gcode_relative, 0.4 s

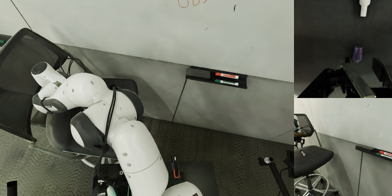R 509 495 9, -1 -3 -100, -98 21 0, 40. Camera 45 55 1009, 45 0 -89, 1 -100 0

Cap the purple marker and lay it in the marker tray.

G91 G1 X0.1 Y-0.9 Z-11.5 A-0.3 B-0.3 C0.4 S39.6
